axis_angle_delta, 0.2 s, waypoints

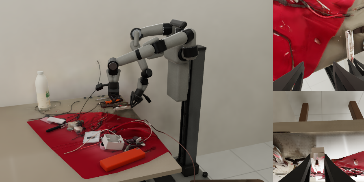R 319 -37 40, 49 -5 -87, 9 100 -1, 19. L 484 97 166, -7 -25 -96, -29 -92 26, 44. Camera 919 1698 820, -32 -88 -34, -94 34 0

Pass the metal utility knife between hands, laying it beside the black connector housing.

right position: 0.1 -0.6 -1.9; rotation: -0.29 -0.10 -0.95 1.2; gripper: 0.0
left position: 0.1 0.6 0.0; rotation: 0.97 -0.04 0.23 0.7; gripper: 4.5
